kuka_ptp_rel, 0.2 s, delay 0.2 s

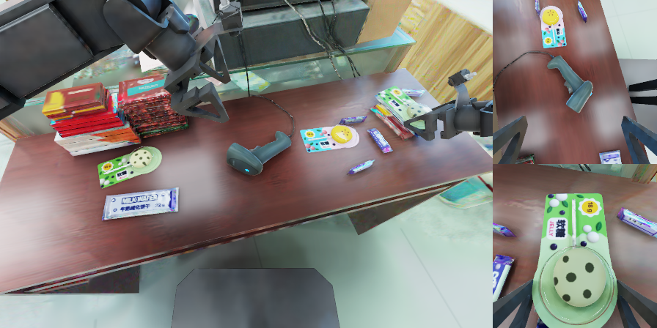R joints -23 55 26 -71 -55 28 35, 611 -429 46, 64 31 -70, 44 -90 0, 82. L joints 67 -40 -68 99 83 -34 -68, 515 69 213, -3 -57 -82, -100 -1 4, 99. Torso joints 100. Base. Camera 218 28 483, 51 0 -86, 0 -100 0

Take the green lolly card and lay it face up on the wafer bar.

R: PTP_REL {A1 0.00, A2 0.00, A3 0.00, A4 0.19, A5 0.23, A6 0.18, A7 -0.07}
R: GRIP(99.7)
L: GRIP(99.6)
